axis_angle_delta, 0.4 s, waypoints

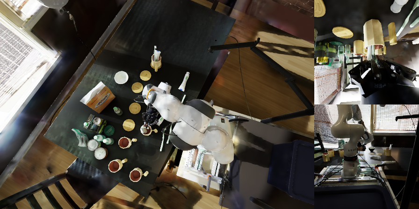R 438 40 149, 15 85 -51, -98 21 6, 11. Camera 321 139 1337, 8 -23 -97, -95 -32 0

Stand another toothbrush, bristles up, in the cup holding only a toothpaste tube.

position: 1.1 -0.4 -2.0; rotation: 0.27 -0.87 -0.41 0.4; gripper: 3.2
